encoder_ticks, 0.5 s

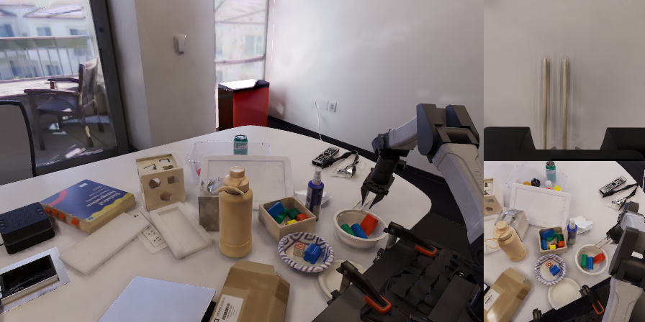R joints -47 160 123 -36 0 34, 380 -375 39, 19 -21 -96, -97 -18 -15, 23. Camera 35 516 625, 66 -60 -45, -66 -75 2
1511,3869,3446,1634,2052,2430,23

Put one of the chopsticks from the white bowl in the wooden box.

1511,3875,3461,1623,2052,2430,0
